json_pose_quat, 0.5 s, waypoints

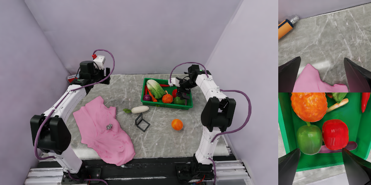R 466 -310 121, 26 38 -89, 97 -12 23, 84. L 524 216 241, 87 -20 -45, -24 -97 -5, 85. Camera -73 5 823, 62 -3 -79, -4 -100 1
{"right": {"position": [0.466, -0.310, 0.121], "rotation": [0.054, -0.712, -0.661, -0.231], "gripper": 0.084}, "left": {"position": [0.524, 0.216, 0.241], "rotation": [0.045, 0.844, -0.117, 0.522], "gripper": 0.085}}

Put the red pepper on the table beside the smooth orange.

{"right": {"position": [0.522, -0.332, 0.130], "rotation": [-0.049, -0.669, -0.726, -0.148], "gripper": 0.085}}
